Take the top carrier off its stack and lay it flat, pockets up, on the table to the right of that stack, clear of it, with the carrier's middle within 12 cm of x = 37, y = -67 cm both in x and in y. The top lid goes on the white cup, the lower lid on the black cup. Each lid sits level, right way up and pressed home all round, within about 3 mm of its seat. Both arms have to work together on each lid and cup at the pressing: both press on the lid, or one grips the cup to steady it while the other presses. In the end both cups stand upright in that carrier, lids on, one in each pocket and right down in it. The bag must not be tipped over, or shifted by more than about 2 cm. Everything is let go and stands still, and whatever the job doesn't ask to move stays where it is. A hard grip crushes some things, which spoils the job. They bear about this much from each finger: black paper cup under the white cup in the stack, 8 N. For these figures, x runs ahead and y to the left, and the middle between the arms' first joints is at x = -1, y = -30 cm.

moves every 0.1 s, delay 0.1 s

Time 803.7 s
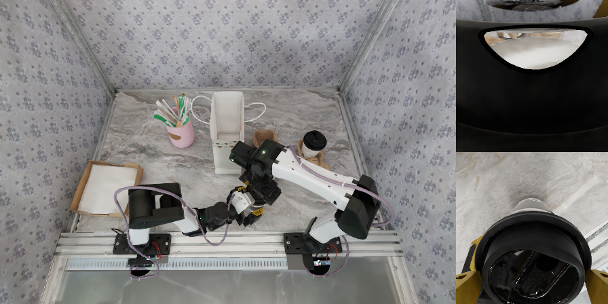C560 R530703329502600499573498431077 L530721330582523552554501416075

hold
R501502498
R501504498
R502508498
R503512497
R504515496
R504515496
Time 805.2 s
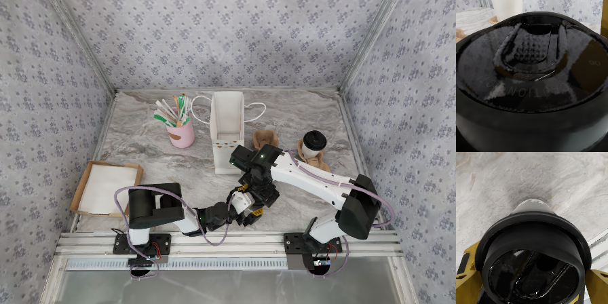C560 R529709329500600498573499431077 L530722330582524552554502416075

R505507497
R505505497
R504503498
R504503498
R504503498
R504503498
R504503498
R504503498
R504503498
R504503498
R504503498
R504503498
R504503498
R504503498
R504503498
R504503498
R504501498 L501499500500500500518
R504499498 L501499500500500500518
R504499498 L491498494499500503510
R504499498 L480497488497500506500
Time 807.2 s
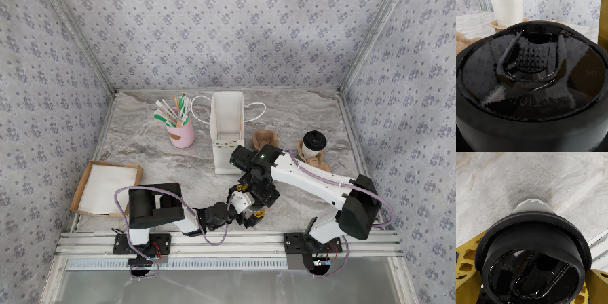C560 R529709329500600498573499431077 L530720330582522552553501415093

R504499499 L470493482495500509500
R504500498 L462493480494499512500
R504493498 L460497481493498517500
R504487499 L457503481492498521500
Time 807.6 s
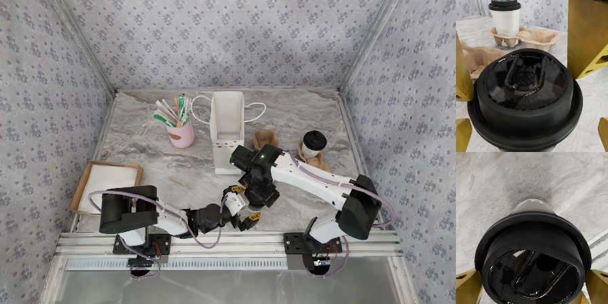C560 R530709329500600498572498431077 L523708323584523549551497414093

R508476501 L457507483491498524500
R511466503 L456513485491497527500
R516461509 L466522491493497525500
R525461512502498500500 L476524497495497520500
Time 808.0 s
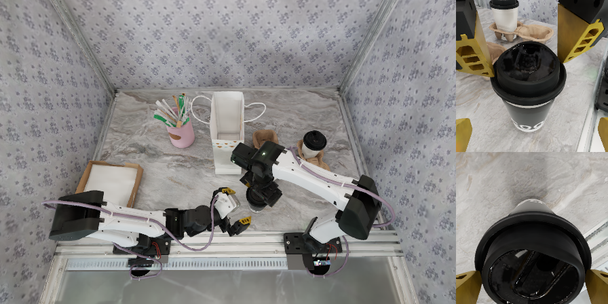C560 R533702330502600496571496429077 L515704318581536547551497414093

R536468513504495500500 L483524501497497516500
R541474514506493501500 L486519502498497512500
R540479514507492501500 L490511502499497508500
R541485515507490500500 L492508502500498507500
